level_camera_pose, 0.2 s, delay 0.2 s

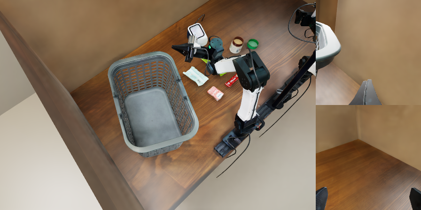R 785 946 1043, 1 18 98, 100 0 -1, 95. L 77 924 780, -98 -12 15, 17 -27 95, 0. Camera 1190, 0 89 46, 100 0 0
R696737511501518598600500499095 L519731445402488515517473595000

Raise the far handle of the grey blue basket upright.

L513732439401489496499475597000
